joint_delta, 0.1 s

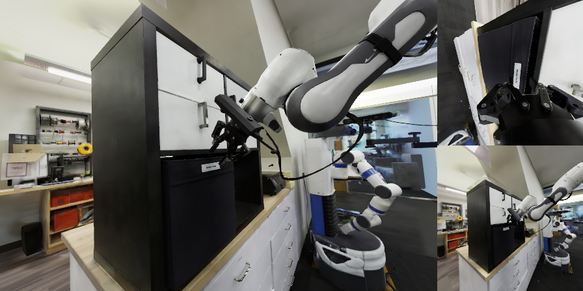R joints -15 7 15 -121 -25 175 115, 729 25 369, 75 -2 -67, 67 -2 75, 52. Camera 443 430 379, 57 -82 5, -82 -57 -6

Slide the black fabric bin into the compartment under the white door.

R501510499512498499498501
